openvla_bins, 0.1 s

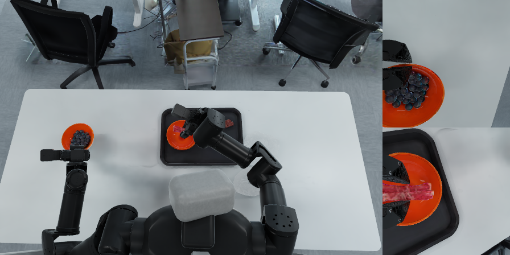R -41 17 1328, -40 20 89, 32 -88 34, 28. L -540 119 1282, -41 4 91, 2 -100 5, 4. Camera 1350, -1 -36 -93

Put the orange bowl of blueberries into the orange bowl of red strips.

129 128 128 128 128 128 0 128 128 128 128 128 128 0
